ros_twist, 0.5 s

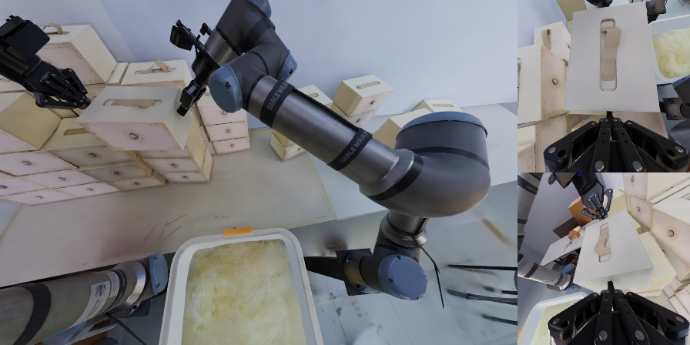R 475 173 477, -26 72 -64, 91 -4 -41, 0. L 485 419 480, 8 -31 -95, -99 4 -10, 0. Camera 89 -22 765, 49 -5 -87, -7 -100 2

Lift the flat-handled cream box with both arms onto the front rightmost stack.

right_twist: {linear: {x: 0.049, y: 0.026, z: -0.015}, angular: {x: 0.09, y: -0.02, z: -0.05}}
right_gripper: {position: 0.000}
left_twist: {linear: {x: 0.051, y: 0.024, z: -0.014}, angular: {x: 0.00, y: 0.00, z: 0.00}}
left_gripper: {position: 0.000}
